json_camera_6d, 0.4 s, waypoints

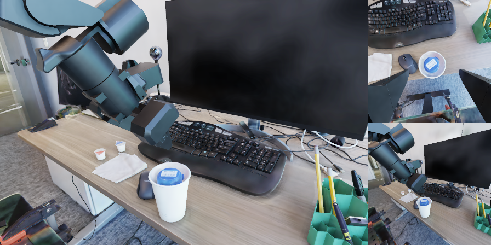R -61 26 397, 42 62 66, 69 24 -68, 86. Camera 376, -3 -93 -37
{"arm": {"position": [-0.061, 0.026, 0.397], "rotation": [0.583, -0.742, 0.330, 0.695, 0.245, -0.676], "gripper": 0.086}}

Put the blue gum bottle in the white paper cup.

{"done": true}
